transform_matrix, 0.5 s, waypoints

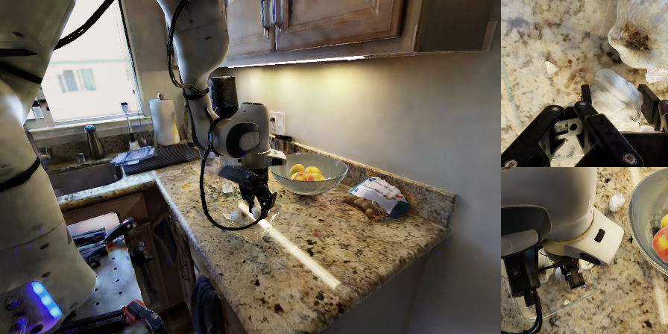R 512 70 29, 0 0 -100, -21 98 0, 49. Camera 123 -492 464, 51 77 -37, 82 -57 -5
matrix: -0.977 -0.211 0.001 0.512 -0.211 0.977 -0.003 0.070 0.000 -0.003 -1.000 0.029; gripper: 0.049

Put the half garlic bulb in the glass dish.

matrix: -0.978 -0.209 0.001 0.511 -0.209 0.978 -0.004 0.070 0.000 -0.004 -1.000 0.031; gripper: 0.008
